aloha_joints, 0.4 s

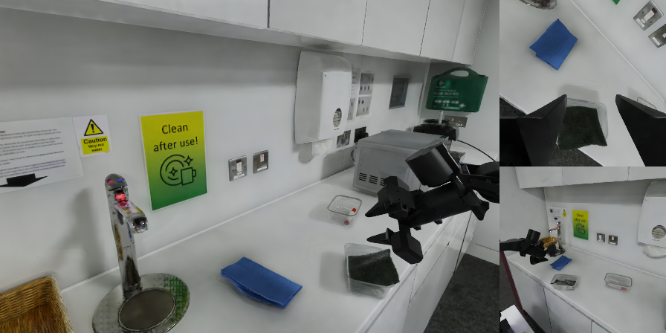R joints 18 82 64 -23 8 -34, 402 107 208, 76 11 -65, 52 -70 49, 61. Camera 150 669 527, 74 -59 -31, -62 -78 1
[0.318, 1.431, 1.122, -0.401, 0.135, -0.588, 0.71]

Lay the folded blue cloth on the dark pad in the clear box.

[0.460, 1.751, 1.204, -0.217, 0.189, -1.033, 0.50]
